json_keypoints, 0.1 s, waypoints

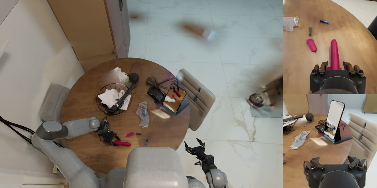R 298 -330 179, 80 21 -56, 25 -97 0, 89. L 314 197 28, -25 -58 -78, -97 17 19, 51. Camera 19 -13 1325, 50 2 -87, 0 -100 -2
{"right": {"points": [201.7, -355.0, 246.9, 283.9, -276.9, 179.6, 311.4, -382.8, 179.1]}, "left": {"points": [344.7, 265.7, 120.8, 280.3, 202.5, 34.1, 348.7, 190.6, 20.9]}}

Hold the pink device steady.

{"left": {"points": [341.6, 261.9, 115.3, 277.1, 199.8, 27.7, 346.3, 187.9, 14.4]}}
